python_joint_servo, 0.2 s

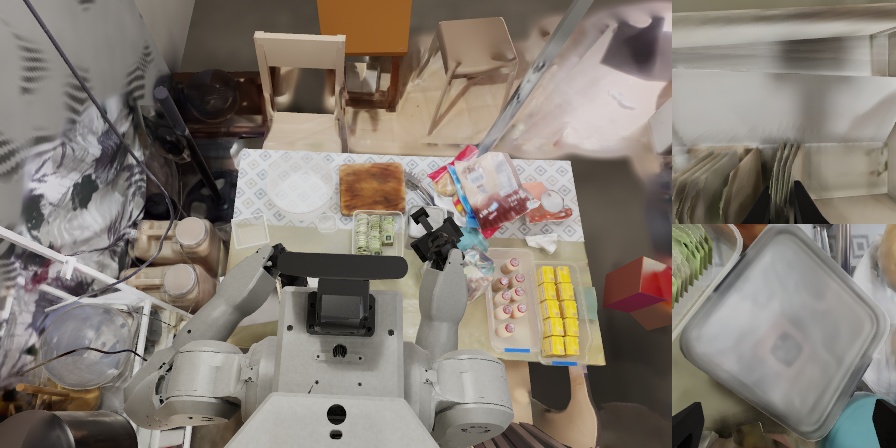R joints 16 1 -6 127 74 -45 73, 444 -255 145, 55 0 -83, 51 -79 34, 89. L joints -9 36 -26 -121 -44 51 87, 306 120 51, -10 -30 -95, -96 -21 16, 12. Camera -33 -4 1369, 38 2 -93, 4 -100 -1
right.servo_j([0.271, 0.016, -0.104, 2.222, 1.292, -0.791, 1.281])
right.gripper.move(0.089)
left.servo_j([-0.154, 0.623, -0.462, -2.105, -0.771, 0.899, 1.513])
left.gripper.move(0.012)

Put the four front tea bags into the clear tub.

right.servo_j([0.270, 0.018, -0.099, 2.222, 1.296, -0.794, 1.280])
left.servo_j([-0.120, 0.658, -0.472, -2.173, -0.779, 0.901, 1.577])
left.gripper.move(0.007)
